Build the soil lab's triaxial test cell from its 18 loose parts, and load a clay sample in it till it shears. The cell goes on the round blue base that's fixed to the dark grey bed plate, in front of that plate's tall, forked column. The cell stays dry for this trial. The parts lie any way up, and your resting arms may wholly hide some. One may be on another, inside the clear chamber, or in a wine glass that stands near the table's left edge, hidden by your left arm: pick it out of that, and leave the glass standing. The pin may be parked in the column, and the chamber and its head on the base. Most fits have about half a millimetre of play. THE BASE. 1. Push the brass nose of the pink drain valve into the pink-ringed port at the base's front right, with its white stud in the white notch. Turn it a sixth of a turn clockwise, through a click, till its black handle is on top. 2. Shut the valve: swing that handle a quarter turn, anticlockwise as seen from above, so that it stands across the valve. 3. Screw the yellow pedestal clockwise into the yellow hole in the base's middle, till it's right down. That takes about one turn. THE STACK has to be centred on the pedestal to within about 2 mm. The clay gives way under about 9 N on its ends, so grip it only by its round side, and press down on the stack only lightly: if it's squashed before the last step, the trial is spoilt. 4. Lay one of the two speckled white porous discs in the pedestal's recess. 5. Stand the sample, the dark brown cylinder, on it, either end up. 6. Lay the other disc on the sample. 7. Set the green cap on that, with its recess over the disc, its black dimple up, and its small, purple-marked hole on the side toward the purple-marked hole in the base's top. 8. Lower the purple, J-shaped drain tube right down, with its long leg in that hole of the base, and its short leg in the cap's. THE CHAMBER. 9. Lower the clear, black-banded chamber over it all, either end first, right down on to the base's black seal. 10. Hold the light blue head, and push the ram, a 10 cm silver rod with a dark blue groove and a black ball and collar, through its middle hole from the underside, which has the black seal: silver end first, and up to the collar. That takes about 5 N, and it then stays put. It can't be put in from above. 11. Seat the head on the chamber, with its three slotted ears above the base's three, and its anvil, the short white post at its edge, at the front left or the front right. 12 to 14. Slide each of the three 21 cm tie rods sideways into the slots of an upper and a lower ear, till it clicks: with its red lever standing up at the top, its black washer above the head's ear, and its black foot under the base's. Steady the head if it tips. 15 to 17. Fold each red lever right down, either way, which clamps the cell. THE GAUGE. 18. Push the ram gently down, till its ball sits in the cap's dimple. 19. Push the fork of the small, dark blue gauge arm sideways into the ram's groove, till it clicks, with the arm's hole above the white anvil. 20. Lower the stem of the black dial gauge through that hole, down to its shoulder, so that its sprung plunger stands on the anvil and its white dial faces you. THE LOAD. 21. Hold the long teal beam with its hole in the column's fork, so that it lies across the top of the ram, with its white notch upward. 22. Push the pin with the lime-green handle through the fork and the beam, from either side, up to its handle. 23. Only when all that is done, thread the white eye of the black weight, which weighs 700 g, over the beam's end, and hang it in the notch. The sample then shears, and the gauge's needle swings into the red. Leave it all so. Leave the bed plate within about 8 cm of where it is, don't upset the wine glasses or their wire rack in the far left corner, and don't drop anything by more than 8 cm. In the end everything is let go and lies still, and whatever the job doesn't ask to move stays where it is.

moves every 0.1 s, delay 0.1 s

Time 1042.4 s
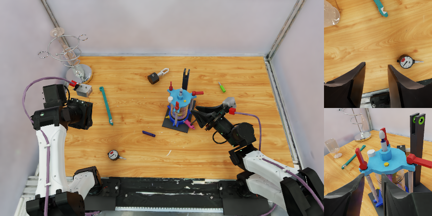C559 R528686357432480570569514571026 L424693351515582555596500472030

R483494503513510491500
R482493508507508495500
R485497510502504497500
R486502507498501498500
